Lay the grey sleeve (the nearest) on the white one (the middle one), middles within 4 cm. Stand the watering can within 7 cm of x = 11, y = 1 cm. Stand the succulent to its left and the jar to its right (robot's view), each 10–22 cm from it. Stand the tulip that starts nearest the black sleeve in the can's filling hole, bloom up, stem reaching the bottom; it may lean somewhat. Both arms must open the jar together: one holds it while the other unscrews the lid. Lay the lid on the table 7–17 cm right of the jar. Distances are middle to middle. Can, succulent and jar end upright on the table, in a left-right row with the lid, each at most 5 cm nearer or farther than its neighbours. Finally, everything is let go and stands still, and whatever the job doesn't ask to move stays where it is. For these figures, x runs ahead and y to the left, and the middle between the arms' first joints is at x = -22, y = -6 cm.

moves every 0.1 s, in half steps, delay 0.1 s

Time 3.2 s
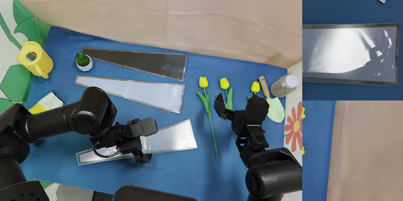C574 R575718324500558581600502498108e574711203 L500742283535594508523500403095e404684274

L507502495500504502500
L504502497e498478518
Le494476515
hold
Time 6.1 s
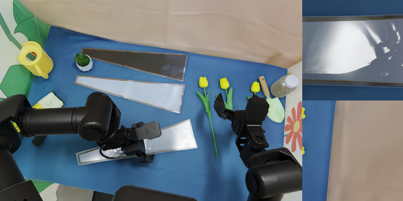C574 R575718324500558581600502498108e574711203 L502751283534594509522501403091e402676279

L500512498
L500512498
L499510496
L500500500
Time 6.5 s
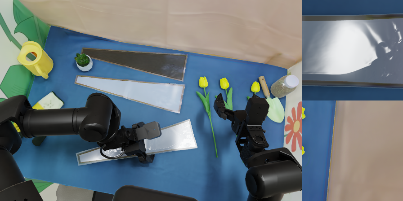C574 R575718324500558581600502498108e574711203 L503753283534594509522501403091e402676279

L500500500
hold
hold
L498498502
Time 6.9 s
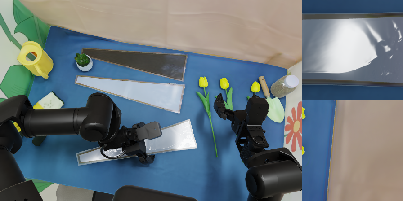C574 R575718324500558581600502498108e574711203 L503753282534594508522500403091e403676279

L498498502
L498496502502500500493
L498496500502500500493
L498496500500500498491
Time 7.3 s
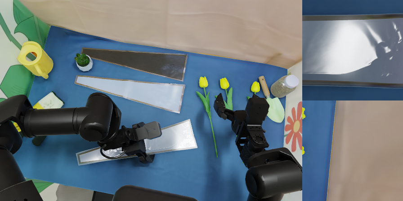C574 R575718324500558581600502498108e574711203 L503752283534594508522501403088e402676279

L498496502500500500493
L499498504502500500486
L498500502502500500488
L497502505500498500491
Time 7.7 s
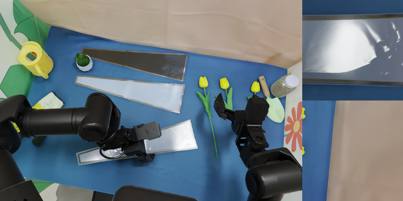C574 R575718324500558581600502498108e574711203 L503751282535593508522501402080e402676279

L496502503500498500492
L498502502500500502492
hold
hold
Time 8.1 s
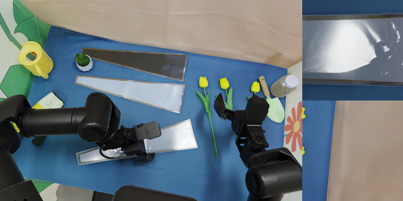C574 R575718324500558581600502498108e574711203 L503751283534594508522500402080e402676279

L498492500
L498482500
L500450502
L502420502
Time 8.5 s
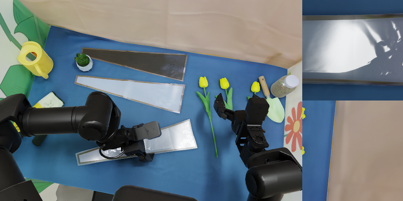C574 R575718324500558581600502498108e574711203 L502749282533594508522500402080e402674280

L503396508
L503386508
L503388510
L503394510
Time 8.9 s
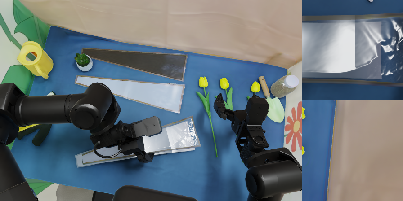C574 R575718324500558581600502498108e574711203 L502729281533594507522499403080e403666285

L503424508
L503452508
L500480500
L500494502
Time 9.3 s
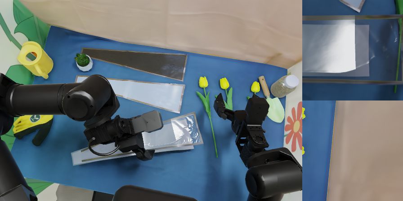C574 R575718324500558581600502498108e574711203 L502715282534594508522501402080e403657288

hold
hold
hold
hold
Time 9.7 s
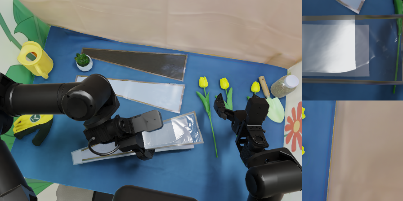C574 R575718324500558581600502498108e574711203 L502715283534594509522501402080e403657288

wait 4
R513498504498504500500
R527498506496510501500
R551494515494518499500 L500496514
R565492519490526499500e519492564 L498496527500502500490
